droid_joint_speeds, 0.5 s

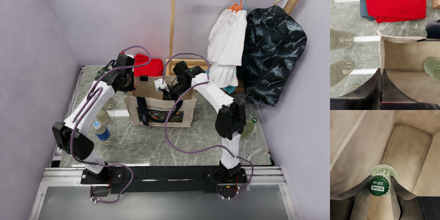R joints 29 115 107 -68 -52 -70, 312 -1 180, -26 76 -59, 95 30 -3, 32. L joints -26 93 98 -58 -17 -18, 368 173 254, 64 1 -76, -2 -100 -3, 3. Camera -176 10 961, 51 -1 -86, -1 -100 1

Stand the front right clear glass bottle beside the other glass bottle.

[0.01, -0.01, -0.01, 0.01, 0.00, 0.01, 1.00, 0.00, 0.00, 0.01, 0.00, 0.00, 0.00, 1.00]
